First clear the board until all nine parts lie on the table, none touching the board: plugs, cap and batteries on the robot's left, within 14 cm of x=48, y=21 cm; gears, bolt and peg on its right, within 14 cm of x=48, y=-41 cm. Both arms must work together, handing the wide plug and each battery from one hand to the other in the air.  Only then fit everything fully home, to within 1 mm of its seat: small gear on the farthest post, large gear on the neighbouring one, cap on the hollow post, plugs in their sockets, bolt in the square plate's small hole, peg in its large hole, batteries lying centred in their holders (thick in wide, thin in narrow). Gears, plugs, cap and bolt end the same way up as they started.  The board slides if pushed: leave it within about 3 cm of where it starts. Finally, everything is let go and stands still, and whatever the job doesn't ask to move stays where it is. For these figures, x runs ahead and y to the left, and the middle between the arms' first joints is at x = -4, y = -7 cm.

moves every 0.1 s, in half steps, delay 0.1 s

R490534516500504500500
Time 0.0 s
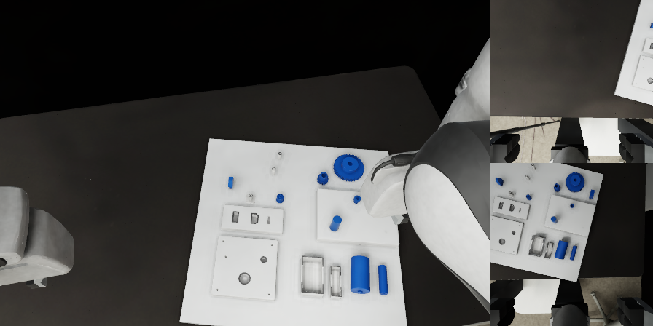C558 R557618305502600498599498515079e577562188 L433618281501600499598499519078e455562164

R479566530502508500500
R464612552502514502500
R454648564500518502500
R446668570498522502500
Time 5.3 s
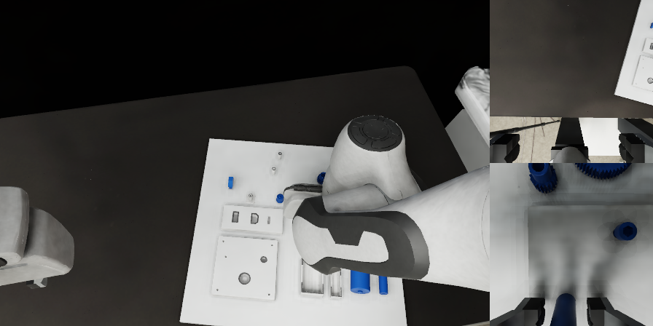C558 R542686331500600500600500491032e564556249 L433618281501600499598499519078e455562164

R500500498500500500468 L535526528500504500500
R500500500500500500483 L561546548
R500500500500500500485 L581564562498506500500
R500500500500500500485 L593578571498506500500
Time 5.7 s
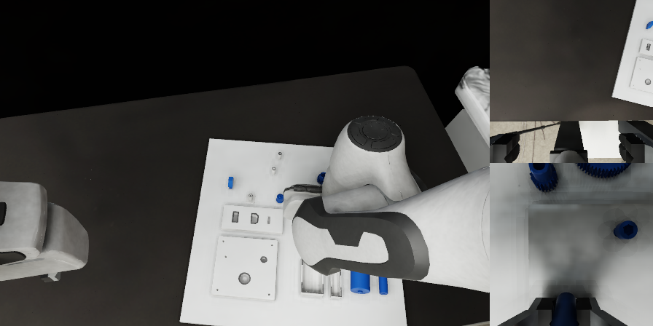C558 R542686331500600500600500491015e564556249 L437619285500600500599500516078e455561166

R500500500500500500485 L596584576497506497500
R500488500 L596584576497504497500
R500474500 L596584578497504497500
R500462500 L596582578497504497500
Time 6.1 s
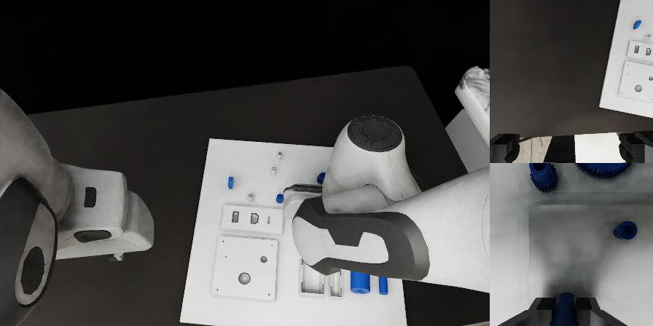C558 R542686331500600501600500491015e565556248 L451630295499600501599501511078e453557176

R500454500 L597578580497504497500
R511444504 L597576582497504497500
R522440511 L599574584497504497500
R559446529 L598576586497504495500
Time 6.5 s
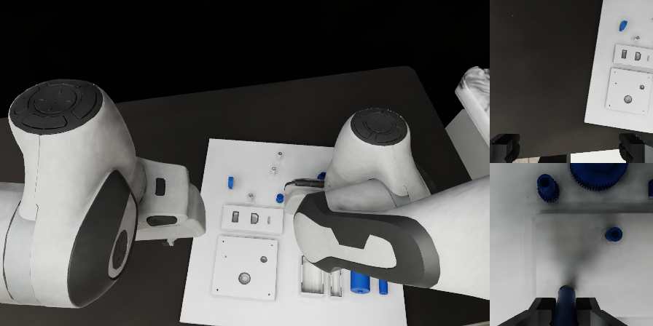C558 R543680331501600502600500491015e565555244 L464640305499600501600501506078e453554190

R592456548 L598576586497504497500
R625472567 L598578588497504497500
R646486580494498501490 L598580588496506499500
R652498585494496501490 L595580590498506502500
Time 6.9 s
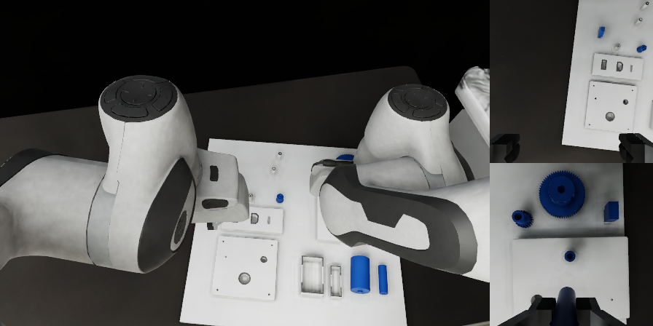C558 R556673337501600504599500489015e568554241 L478650315501600501600499503078e453553207

R651508589492496500490 L595582590498506502500
R639516589492494500490 L597582590498506502500
R630520589491494502490 L597582590498506502500
R615528582491494502490 L597582590498506500500
